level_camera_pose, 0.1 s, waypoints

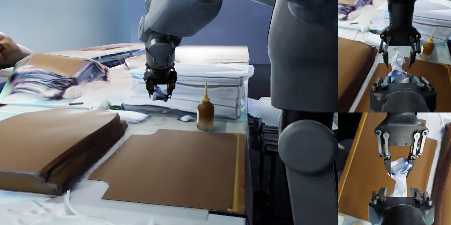R -29 217 1038, 1 99 -16, -100 0 -4, 63. L -28 203 997, -3 67 75, 100 -1 4, 40. Camera 398, 0 25 97, 100 1 0
R493554509501599484400500496063 L493551499497567575600499504040

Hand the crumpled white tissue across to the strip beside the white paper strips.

R493548510501599485400500496064 L493551499497567574600500504000
